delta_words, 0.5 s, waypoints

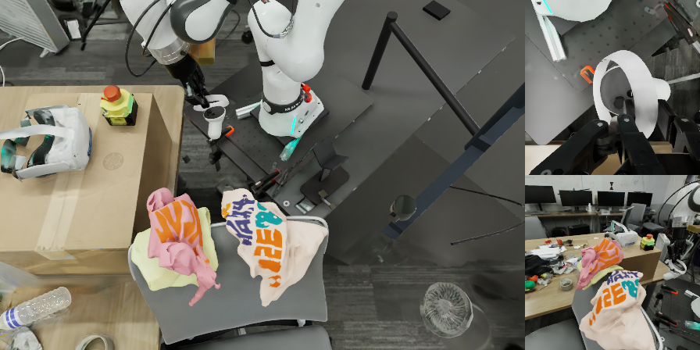R -158 841 657, 30 95 -9, 5 -10 -99, 22. Camera 1093, 0 89 45, 100 0 0

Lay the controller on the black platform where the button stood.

R right 4 down 61 away 207 tipnear 4 cw 28 tipright 4 close 22
